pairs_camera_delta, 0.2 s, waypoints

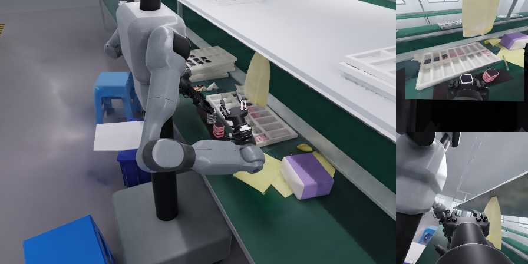R 127 -152 1185, -21 -81 55, 96 -27 -3, 60. L 64 -115 1518, 71 60 38, -6 59 -81, 52. Camera 878, 0 -81 -59

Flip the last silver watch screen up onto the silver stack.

R: position x=+0 y=+0 z=+0 rotation rx=+0.0 ry=-0.1 rz=-0.1 grip=+1 | L: position x=+2 y=+6 z=+3 rotation rx=+0.1 ry=+0.0 rz=+0.1 grip=-27
